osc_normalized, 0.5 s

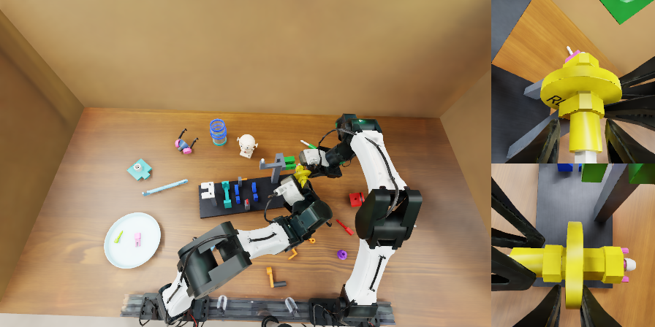R 401 -169 137, -9 49 -87, 99 16 -1, 16. L 359 -143 129, 92 -19 -35, 12 -70 70, 35. Camera 12 40 895, 49 1 -87, 3 -100 0

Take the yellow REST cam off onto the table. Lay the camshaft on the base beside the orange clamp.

[-0.001, -0.005, 0.006, 0.000, 0.000, 0.000, 0.66, 0.001, 0.000, -0.004, 0.001, 0.006, -0.004, 0.41]
